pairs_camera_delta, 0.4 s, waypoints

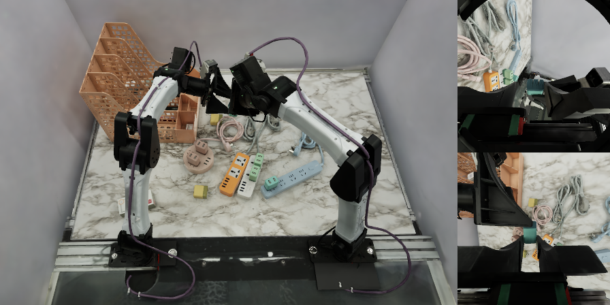R 23 -135 902, -28 -19 94, 95 8 30, 26. L 4 -160 942, 95 17 26, 31 -52 -79, 64. Camera 948, 0 -50 -87

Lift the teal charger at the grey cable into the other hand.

R: position x=-1 y=-2 z=-1 rotation rx=+0.3 ry=-0.2 rz=+0.1 grip=-26 | L: position x=+1 y=-4 z=-13 rotation rx=+2.7 ry=-0.1 rz=-0.2 grip=+1
